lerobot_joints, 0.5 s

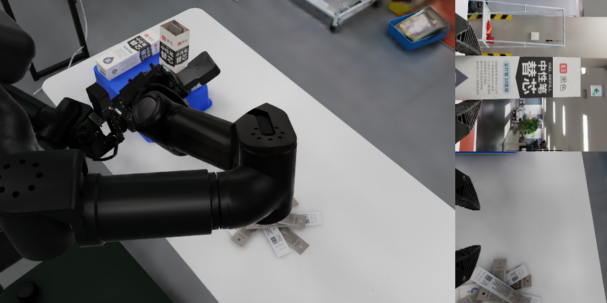R joints -93 -38 112 -134 -136 -29 -86, 410 -82 191, 48 -11 -87, -27 -96 -2, 48. L joints -22 43 -74 -107 22 -20 71, 465 109 196, 99 2 10, 2 -100 2, 55. Camera -43 -610 1064, 42 43 -80, 72 -69 1
{"right_j1.pos": -93.3, "right_j2.pos": -37.9, "right_j3.pos": 111.7, "right_j4.pos": -133.5, "right_j5.pos": -136.2, "right_j6.pos": -28.6, "right_j7.pos": -86.0, "right_grip.pos": 51, "left_j1.pos": -21.9, "left_j2.pos": 42.5, "left_j3.pos": -74.2, "left_j4.pos": -107.0, "left_j5.pos": 21.9, "left_j6.pos": -20.5, "left_j7.pos": 71.1, "left_grip.pos": 58}

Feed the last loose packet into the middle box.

{"right_j1.pos": -81.1, "right_j2.pos": -26.8, "right_j3.pos": 115.1, "right_j4.pos": -132.7, "right_j5.pos": -139.7, "right_j6.pos": -63.9, "right_j7.pos": -90.0, "right_grip.pos": 52, "left_j1.pos": -21.6, "left_j2.pos": 42.5, "left_j3.pos": -73.9, "left_j4.pos": -107.0, "left_j5.pos": 21.9, "left_j6.pos": -20.5, "left_j7.pos": 71.0, "left_grip.pos": 51}
